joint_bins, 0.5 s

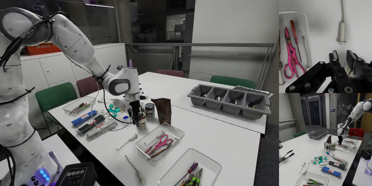R joints -14 12 -4 -134 -2 147 -9, 488 -173 117, -2 -5 -100, 13 99 -5, 23. Camera 27 -674 627, 65 64 -41, 68 -73 -7

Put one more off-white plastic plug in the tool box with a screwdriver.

127 133 130 124 132 137 126 68
